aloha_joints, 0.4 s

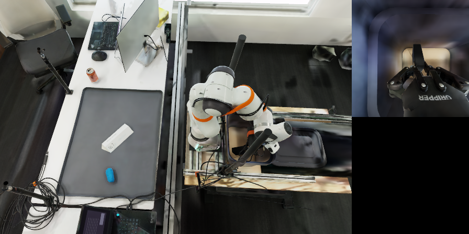R joints 29 9 137 -154 -13 126 -2, 295 -84 113, -36 0 -93, 0 100 0, 27. Camera -118 -581 1463, -3 46 -89, 100 6 0
[0.512, 0.165, 2.385, -2.696, -0.227, 2.194, -0.037, 0.31]

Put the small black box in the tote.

[0.524, 0.066, 2.372, -2.742, -0.127, 2.326, -0.129, 0.00]
